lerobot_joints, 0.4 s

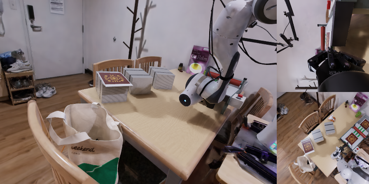R joints 38 41 -24 -136 -67 103 79, 384 -194 124, -4 -100 1, -1 -1 -100, 4. Camera 152 821 439, 58 -70 -42, -71 -68 15
{"j1.pos": 37.8, "j2.pos": 40.9, "j3.pos": -24.5, "j4.pos": -135.6, "j5.pos": -66.8, "j6.pos": 102.7, "j7.pos": 79.1, "grip.pos": 4}

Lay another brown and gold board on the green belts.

{"j1.pos": 37.9, "j2.pos": 40.7, "j3.pos": -24.3, "j4.pos": -135.8, "j5.pos": -66.7, "j6.pos": 102.6, "j7.pos": 79.0, "grip.pos": 0}
